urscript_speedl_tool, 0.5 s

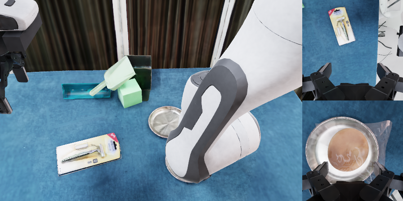R 117 642 367, 0 100 0, 55 0 -84, 85. L -266 356 360, -1 100 -2, 1 -2 -100, 85. Camera 669, 1 72 70, 100 -2 0

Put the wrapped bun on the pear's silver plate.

speedl(in_tool([0.000, 0.000, 0.001, 0.00, 0.00, 0.00]), a=5) # right
rq_move(0) # right
speedl(in_tool([0.000, 0.000, 0.000, 0.00, 0.00, 0.00]), a=5) # left
rq_move(0) # left
